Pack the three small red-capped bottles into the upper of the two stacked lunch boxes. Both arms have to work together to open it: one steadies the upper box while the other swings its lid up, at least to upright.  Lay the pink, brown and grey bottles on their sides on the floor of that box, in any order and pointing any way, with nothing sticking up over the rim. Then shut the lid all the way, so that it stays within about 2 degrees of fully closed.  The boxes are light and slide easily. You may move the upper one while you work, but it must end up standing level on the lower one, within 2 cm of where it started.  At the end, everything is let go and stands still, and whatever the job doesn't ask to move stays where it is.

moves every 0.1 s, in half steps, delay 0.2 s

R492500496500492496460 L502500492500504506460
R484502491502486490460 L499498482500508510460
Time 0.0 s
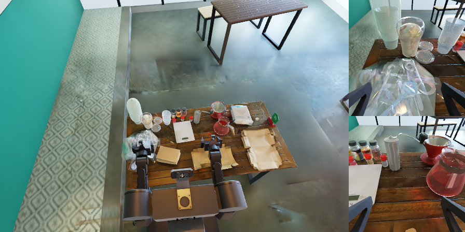C558 R557796392494536593600499507099e578806276 L441796382493537593600499508099e439807264

R471502479505470478473 L504498458501522524460
R452506466505456470494 L507492440506532534460
R450510456506450464500 L506492426506536542460
R444504457512446463500 L514490421508538544468
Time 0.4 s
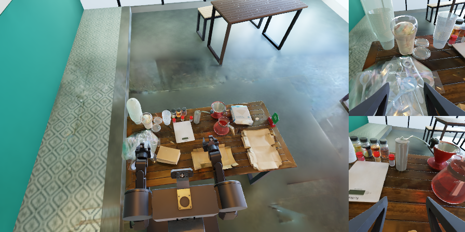C558 R552796390481535592596486525057e586804277 L443797376501535594599513494032e432803258

R446504457516446463500 L518488423512540543488
R450508458516448463500 L520492423512540543500
R452512458518448465500 L523498429512540543500
R452506462524446467500 L529498433514540541500
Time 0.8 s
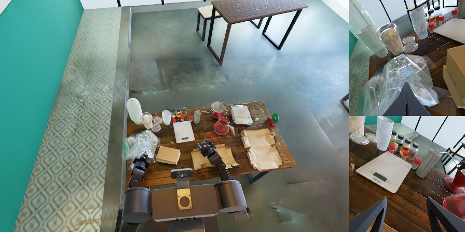C558 R541797382456533583573459555057e602797278 L446796361517530594585544470000e415793244

R458502466526448467500 L535502438518540541500
R461498474531450470500 L541504440518540539500
R463498474535450472500 L547512446518540537500
R464504470535450474500 L550510450522540537500
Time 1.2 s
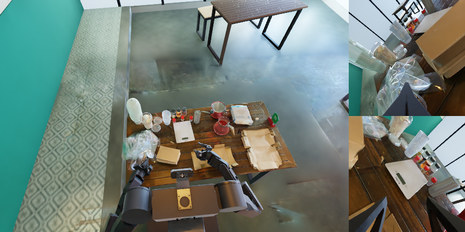C558 R531798374434531569537434565057e614789284 L453797349535526590556571458000e404783236

R468506469535452476500 L552516455524536535500
R473508473537454478500 L554520459526536535500
R477512475539456480500 L558526465526536531500
R483516479541456482500 L555534471524534531500
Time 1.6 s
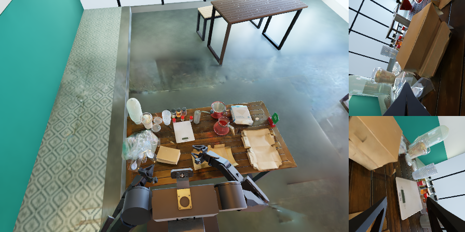C558 R524797367417525549503413549057e620783292 L464799340553521582521591463000e399778235

R485518481537460486500 L551540481521530527500
R487520485533466488500 L550532494525526523500
R476524491528472491500 L544532508519520517500
R464530498524478493500 L545534518513514511500
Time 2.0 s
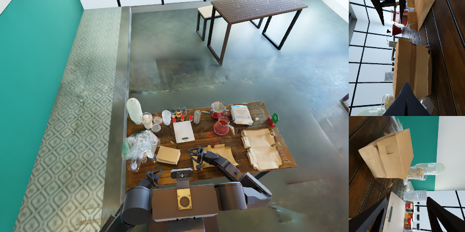C558 R519798362407520530485403518057e622779298 L476804335567518572494598480000e399780239

R458526508514488497500 L537524528510508508500
R450524510 L529518529
R462516508 L515512521
R476510507 L511510517
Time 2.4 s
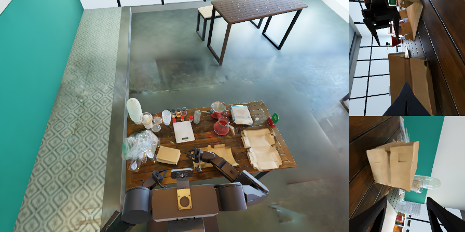C558 R513802362405520523480402505057e619781302 L483809338571518568488598487000e402785245

R488506507 L504508510
R490506504 L502504508
R492504504 L500502506
R492502504 L500502506
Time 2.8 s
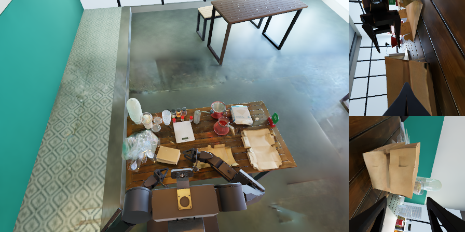C558 R511803362405520523481402505057e616783303 L484810340571518568488598487000e403787247

R492502502 L500502506
R492502502 L500502506
R494502502 L500500504
hold
hold
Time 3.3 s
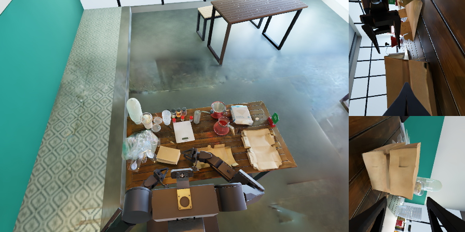C558 R510803363405520523481402505057e616783304 L484810340571518568488598487000e403787247

hold
hold
R494504500 L506502506
R488506501502498498500 L512504509
R480508501 L519506515
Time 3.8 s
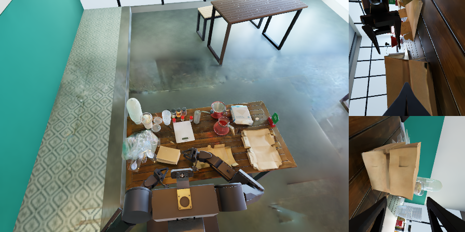C558 R509804363405520523480402505057e615784304 L485810340571518568487598487000e404788248

R478508503 L519506517
R480510501 L517508515
R486508501498498500500 L512504509
R490506502 L510506508500502500500
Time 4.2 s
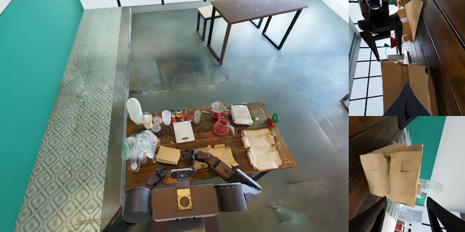C558 R505805363405521522480402504057e612785306 L488811343571517568487598488000e407790250

R492504504 L508504508
R488504501 L509504512
R488506499 L510504508
R490504500 L510504506
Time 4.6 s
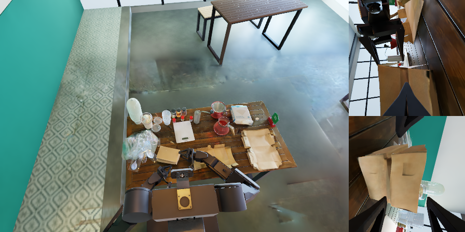C558 R503807363404521521480402504057e610786307 L490812345572517568487598488000e408792253

R494504502 L508502506
L504502504
hold
hold
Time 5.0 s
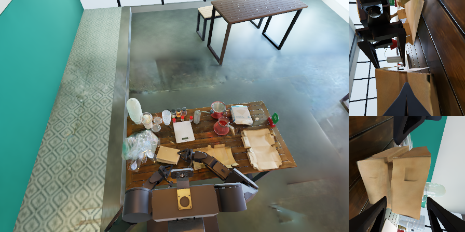C558 R502807363404521521480402505057e609787307 L492812346572517567487598488000e409793254

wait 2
R500498502502498500495 L500498500500500500506
R500496504502498502495 L502498504
R500496504500500500492 L504498508
R500500500498500500492 L506498510
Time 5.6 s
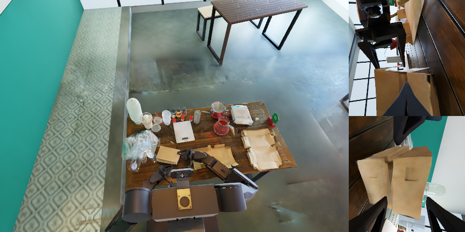C558 R502807364404521521480402504053e609787307 L492813346572518567487598488000e410793254

R500496498500500502492 L507500512
R500496498500500502492 L506502510
R500498498500500502492 L507500512
R500500498500500500492 L507498512
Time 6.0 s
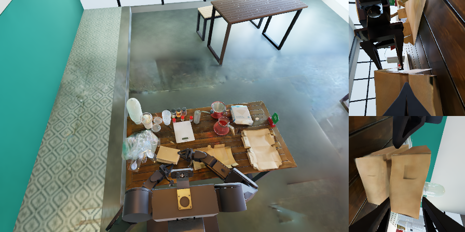C558 R502807364404520521480402503041e609787308 L493812348572518567487598488000e411794256

R502502498498500500492 L507496512
R500502498498500500495 L507496512
R500502498500500500495 L507494512
R500500498500500500506 L507492514
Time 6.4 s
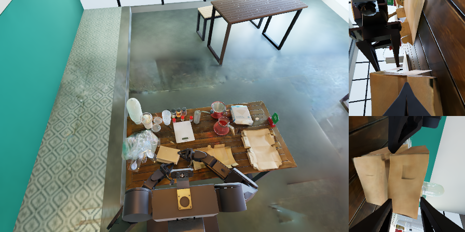C558 R502807364404520521480402503039e609787308 L494813350572519567487598487000e411795257

L504490510
L502490508
L500490506
L500490506
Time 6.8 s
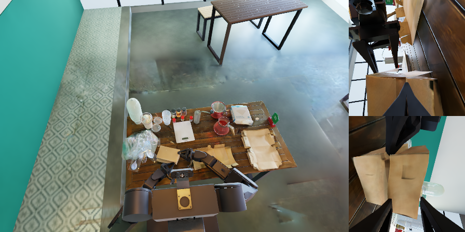C558 R502807365404520521480402503039e609787308 L495814351572519567486598486000e412796258

L500490506
L500490506
L500490506
L502492504
L502494502
L502494502
R500500496490500500500 L502494502
R500498494480500503500 L502494502
R498494492470498505500 L500496500
R498492492464498508500
R496490492466498508500
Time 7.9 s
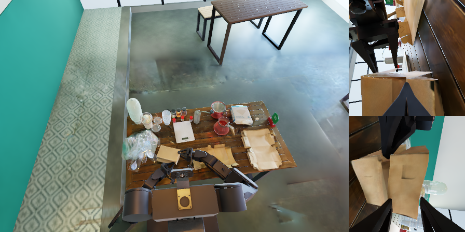C558 R502806364404520519483403517039e609787308 L495814351572519567487598487000e412796259

R496488492464498506500
R496488494462498506500
R496488496464498506500
R496490498464498508500
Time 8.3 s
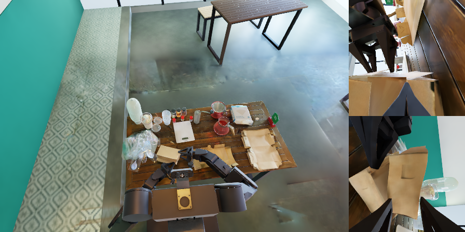C558 R502803363403519513488411543039e609787309 L495814351572519567487598486000e412796259

R494488498462498508500
R496492502462500506500
R496494502462500506500
R496494504462500506500 L498496502
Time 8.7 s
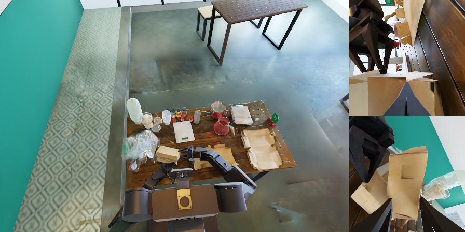C558 R502800362402516507493425566039e607787310 L495814351572519567487598486000e412796259

R496496506462500506500
R496496508460500506500
R498498508460500506500
R498498510462500506500 L498496502
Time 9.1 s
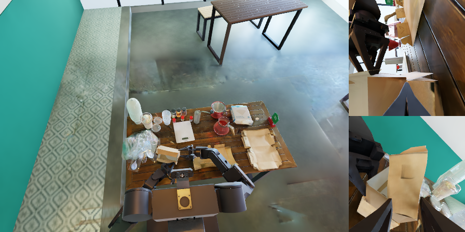C558 R502797363401511503497447585039e605789310 L495814351572519567487598486000e412796259

R498500510462500506500 L500496502
R499500512462500504500
R499500512460500504500
R499502514460498506500
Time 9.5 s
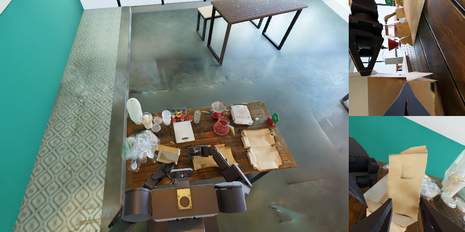C558 R502795364400506501499473596039e602790311 L495814351572519567487598486000e412796259

R501504514462500506500
R499506516462500504500
R499508512462498502500
R496512510466498500500
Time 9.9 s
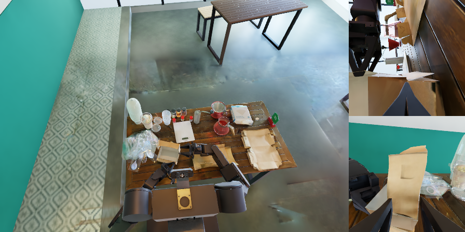C558 R503793366400498500500502600039e601790313 L495813351572519567487598487000e412796259

R500512508470498499500
R502514508476498499500 L498500494
R504518508480498495500 L496500492
R504516506486498495500 L496500490
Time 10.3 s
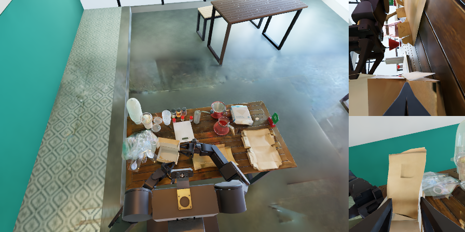C558 R502791368400492500498524597039e600789315 L495813351572519567487598487000e413796259

R504516502492498494500 L495502486
R504514502496498494500 L495502488
R504514500500498494500 L496502490
R504512500500498494500 L496504492
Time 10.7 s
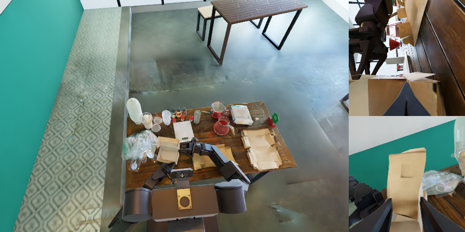C558 R502792368400491500498532595039e601789316 L496813350572518567487598487000e413796259

R504512500500498494500 L496504494
R504510500 L496504494
R504508500 L496504494
R504506500 L496504494
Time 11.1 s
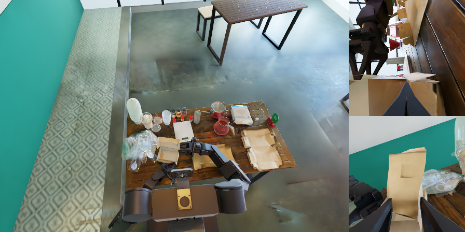C558 R502792369400493500497532595039e601788317 L496813350572518567488598487000e412796258

L496504496
L496504498
hold
hold
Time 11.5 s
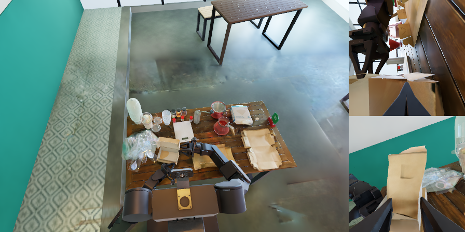C558 R502793368400494499497532595039e601788317 L496813350572518567488598487000e412796258

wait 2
R500498502500500500530
R500498502500500500530
R500496504500502500520
R502496506 L500504498
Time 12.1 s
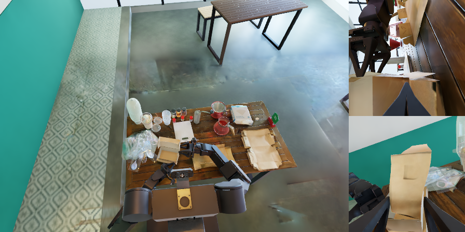C558 R502794368400495498497532595065e601788317 L495812350572518567488598488000e412795258

R502494504 L500504498
R500494504 L500504498
R500494502 L502504498
R512496499 L496502494
R524498497 L490500490
R556496497502504500500 L473496481
